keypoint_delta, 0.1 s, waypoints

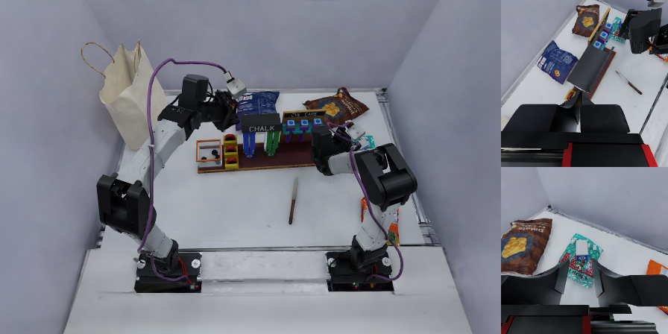R 374 855 576, 85 16 50, 51 0 -86, 47. L -47 688 565, 72 50 49, 56 1 -83, 0. Camera 954, 0 87 49, 100 0 0

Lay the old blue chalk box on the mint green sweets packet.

R497497498498497504503498497 L501500500499501500499501500
